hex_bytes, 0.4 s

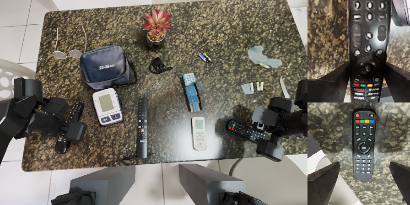R 349 560 62, -1 100 -1, 43 1 90, 69. L -313 566 67, 1 100 -2, 97 -1 -22, 39. Camera 655, -2 96 28, 100 2 0

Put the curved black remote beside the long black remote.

80780080480C8097EF2D681F8A67EC7DB8027EEB9A
